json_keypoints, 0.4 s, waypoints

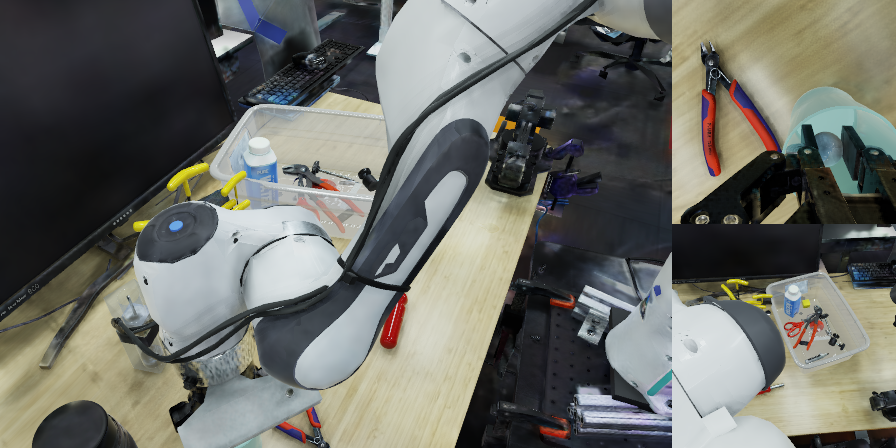R 521 330 62, -2 -1 -100, 66 75 -2, 24. Camera 294 579 690, 26 -70 -67, -94 -35 0
{"arm": {"points": [523.7, 330.9, 182.3, 506.5, 313.0, 62.8, 535.7, 346.1, 61.8]}}

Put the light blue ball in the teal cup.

{"arm": {"points": [525.1, 332.5, 179.0, 505.4, 310.1, 59.0, 544.7, 354.4, 58.9]}}
